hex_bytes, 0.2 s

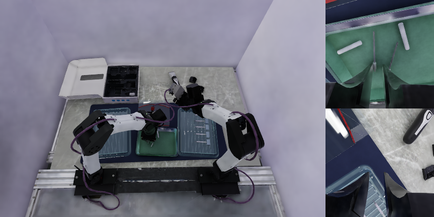R 128 862 565, -44 66 61, 54 -36 77, 25. L -50 944 368, 5 98 19, 97 0 -24, 17. Camera 965, 2 86 52, 100 -3 0

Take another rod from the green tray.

800800800800800800DA27FF805802800800800FFF
